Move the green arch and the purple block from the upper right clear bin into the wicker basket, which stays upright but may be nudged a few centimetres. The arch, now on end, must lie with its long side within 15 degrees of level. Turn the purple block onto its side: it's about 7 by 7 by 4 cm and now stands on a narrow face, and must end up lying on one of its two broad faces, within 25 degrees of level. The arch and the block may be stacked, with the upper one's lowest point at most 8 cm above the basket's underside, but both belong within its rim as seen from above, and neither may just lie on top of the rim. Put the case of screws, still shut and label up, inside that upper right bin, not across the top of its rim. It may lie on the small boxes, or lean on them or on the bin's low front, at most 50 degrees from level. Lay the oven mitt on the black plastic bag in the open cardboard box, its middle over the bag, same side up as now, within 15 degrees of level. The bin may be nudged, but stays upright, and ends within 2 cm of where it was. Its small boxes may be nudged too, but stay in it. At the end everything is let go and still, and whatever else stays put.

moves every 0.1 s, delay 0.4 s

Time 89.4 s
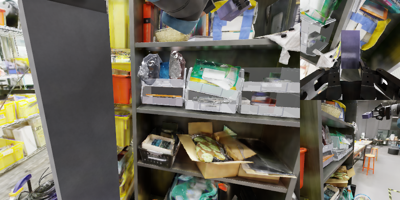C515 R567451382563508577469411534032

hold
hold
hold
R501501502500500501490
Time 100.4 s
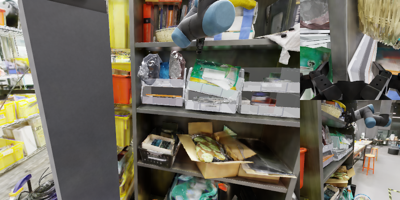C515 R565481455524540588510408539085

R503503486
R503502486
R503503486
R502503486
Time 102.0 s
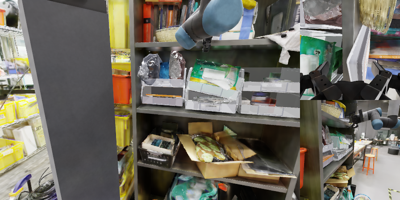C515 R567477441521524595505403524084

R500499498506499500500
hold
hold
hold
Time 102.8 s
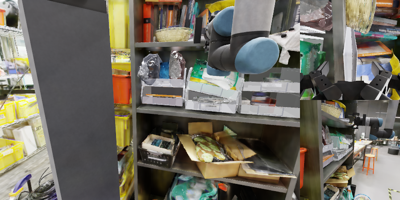C515 R567473439516500599500400500084

R501500500500500500460
R500500500500500500460
R500500500500500500473
R500499500500500500477
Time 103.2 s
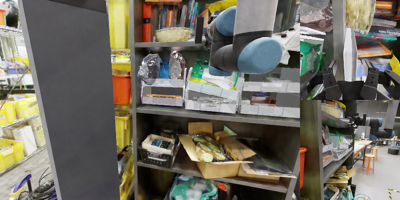C515 R567473439514500599500400500040

R500499500500500500477
R500499500500500500477
R499497495499502500490
R498495489497503500490
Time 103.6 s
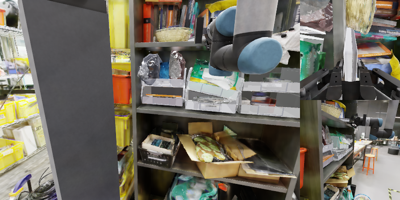C515 R567473439513500599500400500023

R498494485496505499490
R499493484496505499490
R499493484497505499490
R499493484497505499490
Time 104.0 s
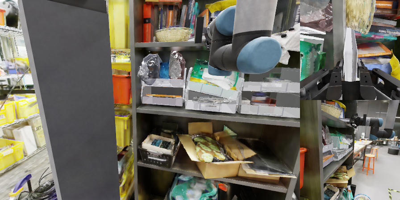C515 R567473437515501599501400501023

R499494486497504499490
R499493487497504499490
R498491487497503499490
R497490486497503499490
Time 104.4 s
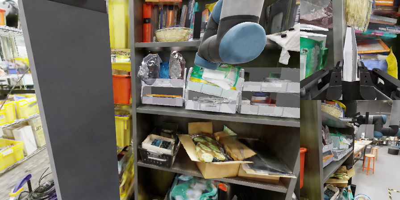C515 R566471431521506598500400506023

R496490485497502499490
R497490485497502499490
R497490485497502499490
R497491488497502499490
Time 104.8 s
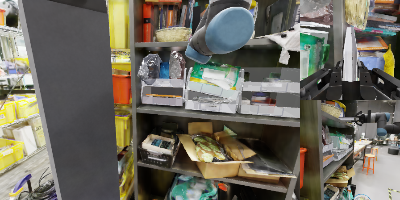C515 R565469427525509596500400509023

R502484478497506500490
R507476467497511500490
R510477468499512500490
R509485479501509499490
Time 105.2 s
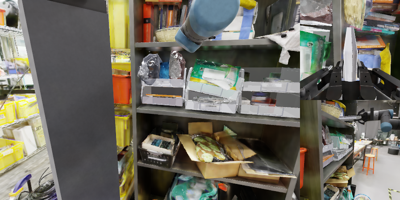C515 R563466422527513595500401513023

R509491488503507499490
R509491488504507499490
R509492489504507499490
R508493489503506500490
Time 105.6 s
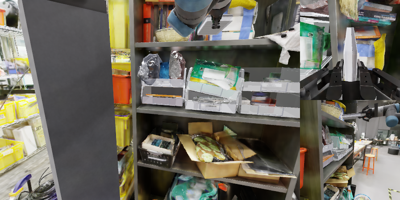C515 R566459412539514591502401514023

R506495492502504500490
R510487480506508499490
R514478468510513496490
R512482472509511497490
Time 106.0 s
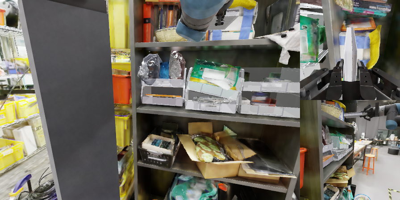C515 R569456408546510588502400510023

R505493487504505499490
hold
hold
hold
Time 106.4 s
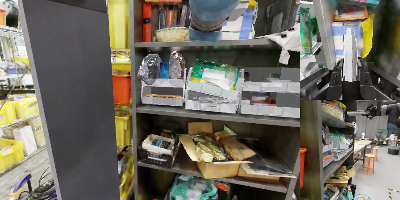C515 R573451400557500582500400500022

hold
R506507497
R521525489499500501490
R540551479499500503490
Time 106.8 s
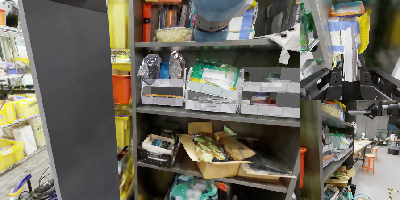C515 R573451399557500582500400500023

R553574470499501504490
R557589465499501505490
R552593463499501505490
R544588466500500504490
R531573473500500503490
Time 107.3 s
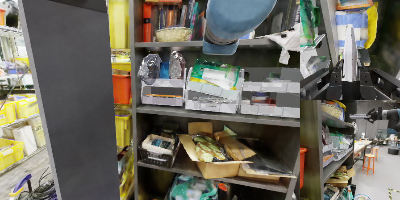C515 R585466393557503582503400501023

R519548483
R507522493
R502505499
hold
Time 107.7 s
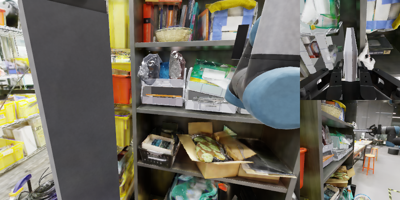C515 R602498381557506582509400501023

hold
hold
hold
R505501505
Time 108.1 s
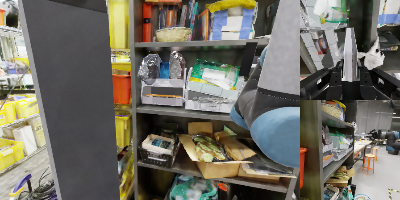C515 R604503379557507582509400502023

R519504517497500501490
R536508536493501501490
R549512556488501501490
R554513573485500501490
R550513581483499501490
R540511582483498500490
R528508570485498499490
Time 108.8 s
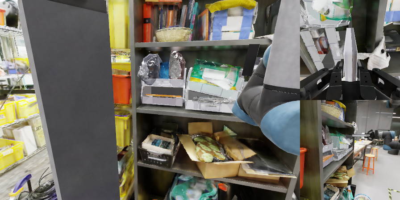C515 R614506390558513580511401508023

R516503548490498499490
R508498522495499499490
R503496506
R503495500
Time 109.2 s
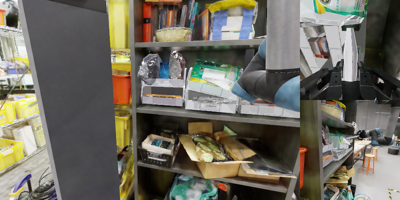C515 R629512418556531577512405529023

R502495500
R502495500
R502495500
R502497500
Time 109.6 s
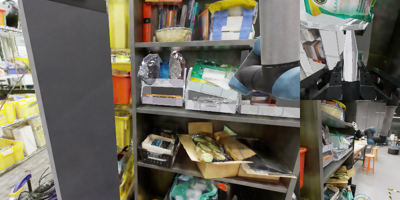C515 R630513424556534576512406533023

R501498500
hold
hold
hold
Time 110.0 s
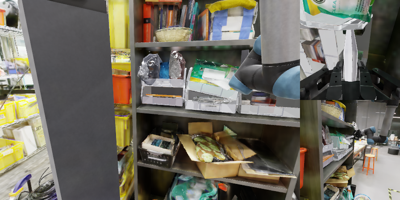C515 R630512424556534576511406533023

hold
R504507508496501501490
R510521522489501503490
R511527528486501504490
R507518518491500503490
R502505505497500501490
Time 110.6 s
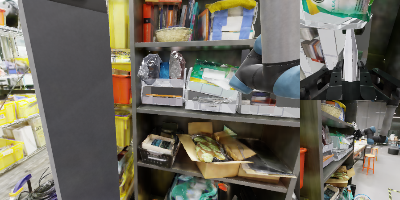C515 R631513424556534575512407534023

hold
hold
hold
hold
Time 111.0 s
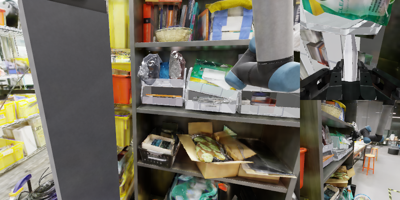C515 R634519431555545570515412545023

R500500500500500500525
R500500500500500500525
R500499500500500500525
R500499500500500500517
R494493493500500500505
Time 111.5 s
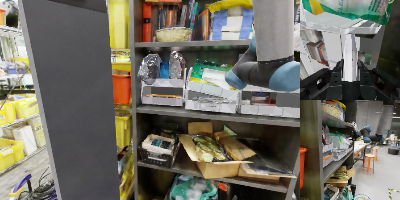C515 R634519431555545570515412545023

R487487485
R481478476
R479474473
R475468468
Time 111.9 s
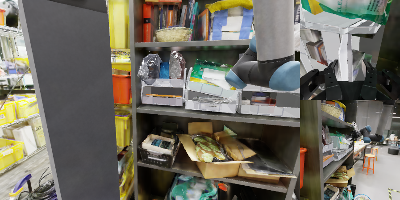C515 R633519431555545570515412545048

R472465465
R481476476
R492490490
hold
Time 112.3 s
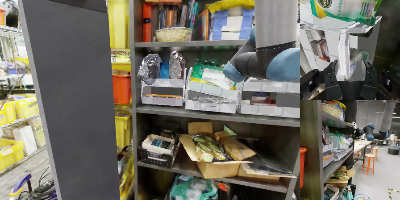C515 R626510422555545570515412545048

hold
hold
hold
hold
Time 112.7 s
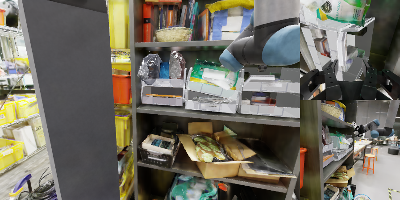C515 R621503416555545570515412545048

hold
hold
hold
hold
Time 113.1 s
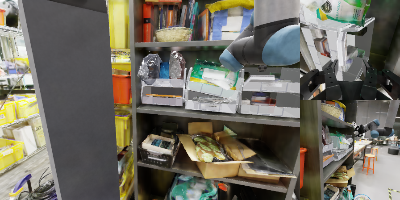C515 R621503416555545570515412545048

hold
hold
hold
hold
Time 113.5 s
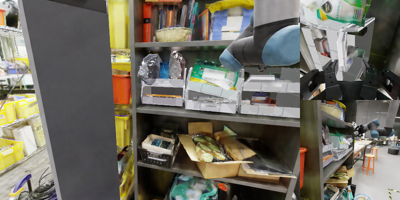C515 R621503416555545570515412545048

hold
hold
hold
hold
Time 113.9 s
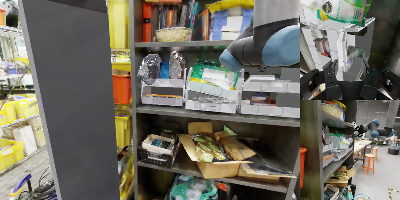C515 R621503416555545570515412545048

done
